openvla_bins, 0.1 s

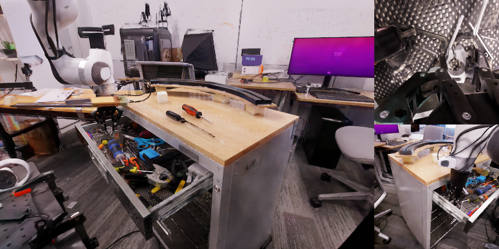R -367 15 871, -6 90 43, -88 15 -45, 26. Camera 263, 0 -91 -40

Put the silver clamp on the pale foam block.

129 116 123 128 128 128 0
